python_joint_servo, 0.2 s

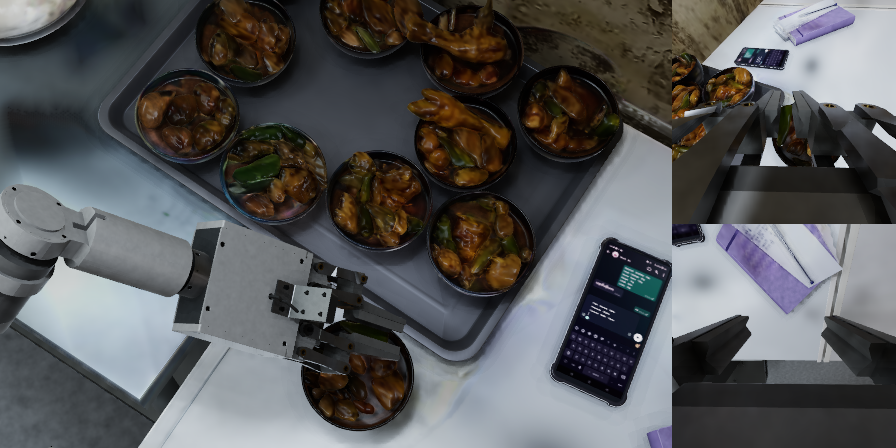R joints 131 -51 -82 -100 52 139 28, 406 -474 178, 3 1 -100, 0 -100 -1, 74. L joints 28 75 -2 -94 -22 44 -47, 455 -70 113, 34 -66 -67, -92 -37 -11, 13. Camera 236 -162 1043, 29 19 -94, 55 -84 0
right.servo_j([2.288, -0.896, -1.424, -1.744, 0.903, 2.426, 0.480])
right.gripper.move(0.074)
left.servo_j([0.496, 1.314, -0.043, -1.649, -0.388, 0.762, -0.826])
left.gripper.move(0.013)

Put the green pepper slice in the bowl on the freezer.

left.servo_j([0.520, 1.314, -0.048, -1.660, -0.355, 0.766, -0.840])
left.gripper.move(0.011)
